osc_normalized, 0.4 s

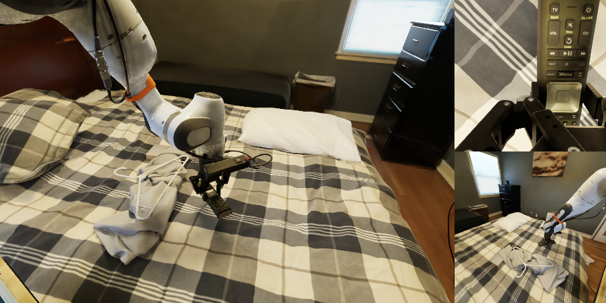R 575 -39 112, -2 -4 -100, -89 46 0, 50. Camera 98 -388 660, 72 44 -53, 54 -84 4

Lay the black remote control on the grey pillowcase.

[0.009, 0.282, 0.035, -0.008, 0.013, -0.199, 0.78]
